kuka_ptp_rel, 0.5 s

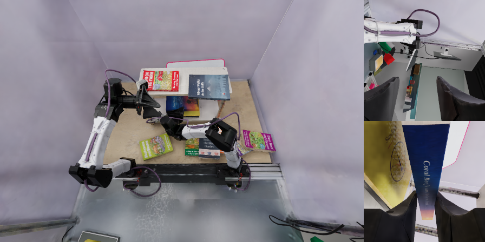R joints 63 115 69 19 66 -67, 353 3 161, 97 -11 -21, 22 1 98, 22. L joints -9 65 76 -34 79 -72, 175 101 431, 2 -100 -9, 10 -9 99, 54. Camera -176 -3 952, 49 1 -87, 0 -100 -1

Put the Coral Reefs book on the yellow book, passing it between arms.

R: PTP_REL {A1 -0.79, A2 3.91, A3 -1.01, A4 5.94, A5 -0.65, A6 -0.85}
R: GRIP(0.0)
L: PTP_REL {A1 0.00, A2 0.00, A3 0.00, A4 -0.24, A5 -0.17, A6 0.19}
L: GRIP(54.5)
